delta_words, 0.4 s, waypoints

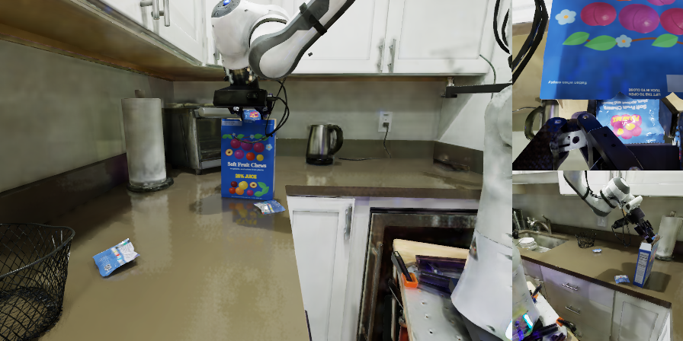R -7 40 872, 17 72 68, -97 1 23, 61. Camera 289, 0 23 97, 100 -1 0

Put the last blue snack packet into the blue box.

R right 2 down 2 near 3 ccw 1 tipleft 1 close 40
